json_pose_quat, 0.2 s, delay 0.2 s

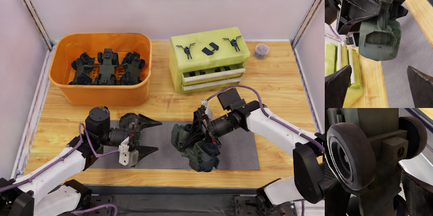R 141 -57 171, -28 88 -40, -23 -46 -86, 69. L 179 53 183, -5 -99 -14, -66 14 -74, 83. Camera -183 21 969, 51 2 -86, 1 -100 -1
{"right": {"position": [0.141, -0.057, 0.171], "rotation": [0.518, -0.835, 0.025, 0.181], "gripper": 0.069}, "left": {"position": [0.179, 0.053, 0.183], "rotation": [0.249, 0.250, -0.714, 0.605], "gripper": 0.083}}

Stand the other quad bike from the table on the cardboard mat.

{"right": {"position": [0.137, -0.055, 0.184], "rotation": [0.537, -0.821, 0.016, 0.195], "gripper": 0.029}, "left": {"position": [0.179, 0.037, 0.190], "rotation": [0.262, 0.183, -0.734, 0.599], "gripper": 0.085}}
